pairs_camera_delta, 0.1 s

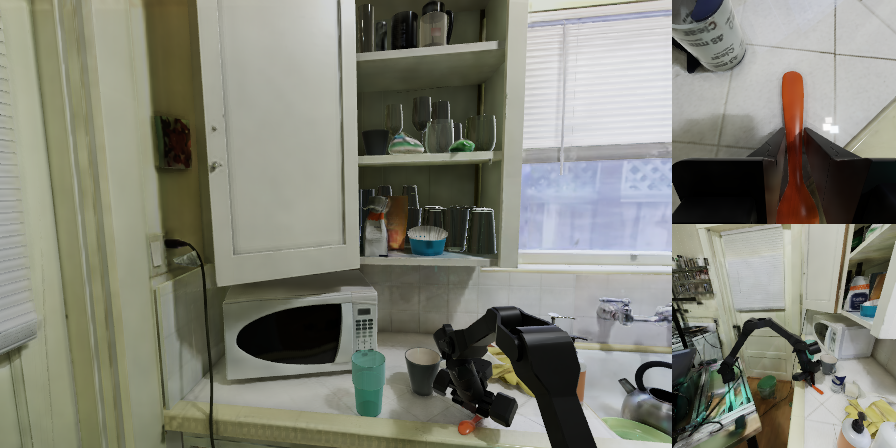R 353 466 801, 42 82 39, 65 4 -76, 16. Camera 569, -2 -99 -11

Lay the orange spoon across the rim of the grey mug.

position x=+0 y=+0 z=+0 grip=-16
